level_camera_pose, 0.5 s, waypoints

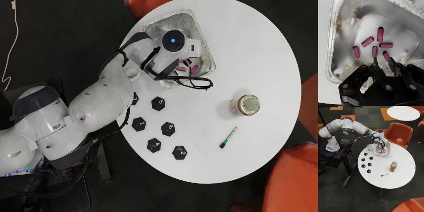R 86 1094 323, 13 98 15, -68 -3 73, 34. Camera 1207, 0 100 9, 100 0 0
R522774331513598515432497573034

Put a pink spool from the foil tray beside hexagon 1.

R526781331514598513433500575033
